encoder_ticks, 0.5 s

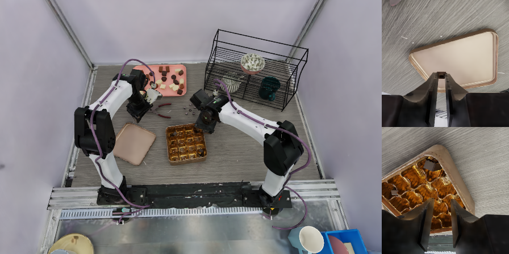R joints 43 104 82 -52 9 65, 279 -35 106, 31 8 -95, -36 -91 -19, 25. L joints -10 109 87 -65 2 34, 335 263 92, 4 -4 -100, -70 -72 0, 11. Camera -133 0 939, 45 2 -89, 2 -100 -1
2539,3229,2986,1451,2154,2791,25,1932,3288,3032,1309,2069,2438,11

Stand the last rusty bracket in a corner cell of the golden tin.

2490,3031,2703,1724,2292,2609,25,1905,3309,3110,1254,2096,2306,0
